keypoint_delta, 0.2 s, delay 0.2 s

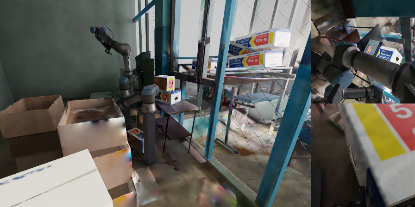R -365 1047 1659, 59 76 27, 41 0 -91, 19. L -563 -3 2061, 72 66 -22, 68 -74 -2, 88. Camera 1173, 0 34 94, 100 0 0

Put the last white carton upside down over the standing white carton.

R500500500503500494497500508 L500500500500500499500500499
